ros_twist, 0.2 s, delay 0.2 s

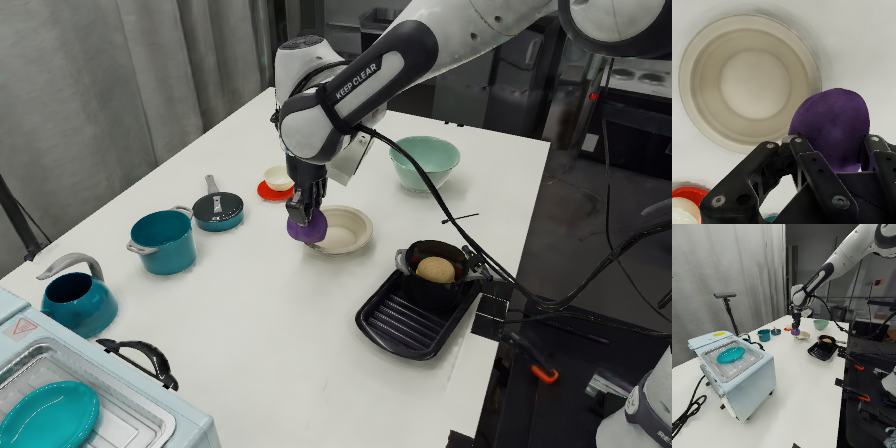R 611 -167 97, 0 -1 -100, -6 100 -1, 37. Camera 257 481 682, 33 -71 -62, -91 -42 0

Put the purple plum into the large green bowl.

twist: {linear: {x: -0.041, y: -0.127, z: 0.020}, angular: {x: 0.00, y: 0.00, z: 0.00}}
gripper: {position: 0.000}
